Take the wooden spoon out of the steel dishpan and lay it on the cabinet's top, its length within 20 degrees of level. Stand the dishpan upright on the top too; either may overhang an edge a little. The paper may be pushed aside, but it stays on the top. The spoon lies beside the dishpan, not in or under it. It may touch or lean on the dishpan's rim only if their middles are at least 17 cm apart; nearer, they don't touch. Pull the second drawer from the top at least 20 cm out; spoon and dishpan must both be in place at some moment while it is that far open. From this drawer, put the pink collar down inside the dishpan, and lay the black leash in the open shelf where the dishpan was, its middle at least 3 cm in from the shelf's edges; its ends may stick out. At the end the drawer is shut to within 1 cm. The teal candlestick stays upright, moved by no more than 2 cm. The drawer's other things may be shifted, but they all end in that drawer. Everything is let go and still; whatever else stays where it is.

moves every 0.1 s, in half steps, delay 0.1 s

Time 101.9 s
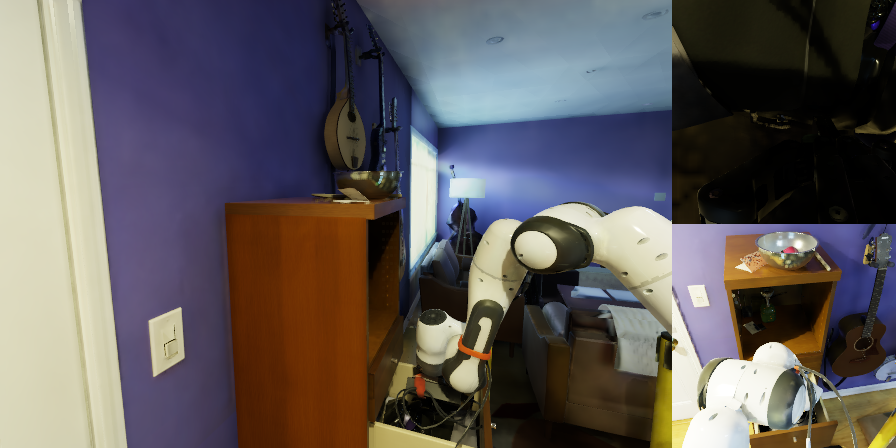C507 R566673483508595530407496536000e602526401

R487532518
R488536516
R488536516
R488532516
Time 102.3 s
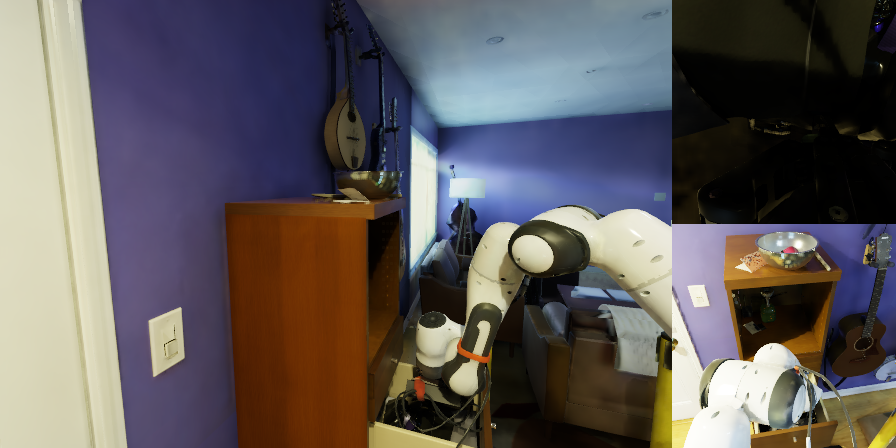C507 R566674483508595530407496536000e602528401

R489526515
R489520515
R489518515
R489516515
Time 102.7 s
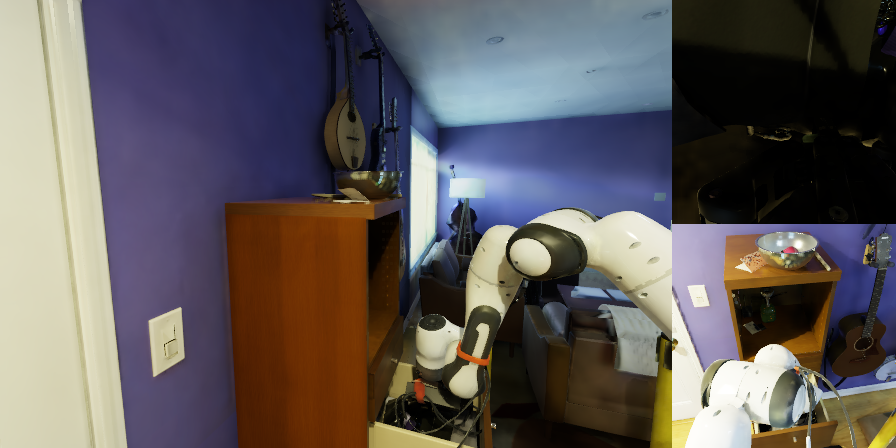C507 R566676483507595530407496537000e601529402

R490516511
R492514507
R496512505
R497510501
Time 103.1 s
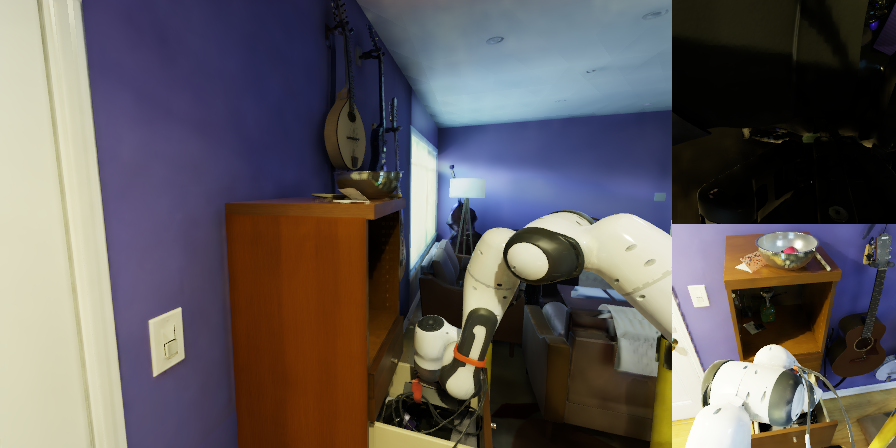C507 R565677485507595531407495538000e600531402

R499508502
R499520493
R500530487
R498534477
R497536465
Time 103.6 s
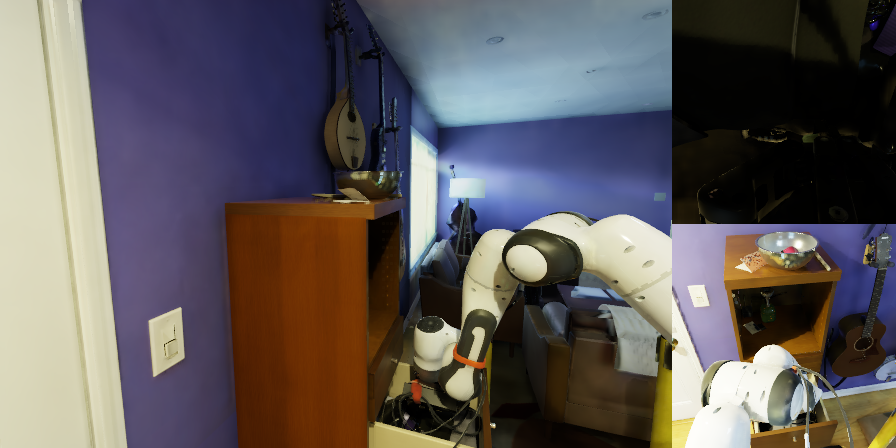C507 R564677485507595532407494537000e599531402

R497536454
R498536444
R497536432494500499500
R497536423492500498500
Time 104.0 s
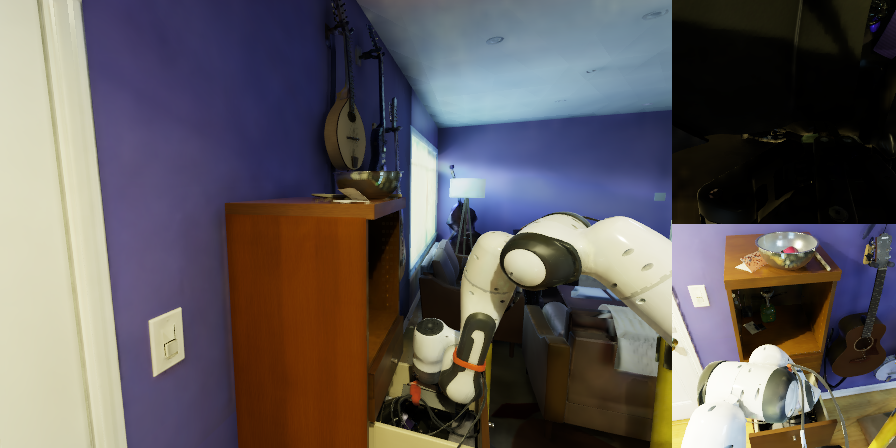C507 R563677485507594534407493537000e596532400

R498536417492500498500
R500536416491500500500
R503536415489502499500
R507536421489502499500
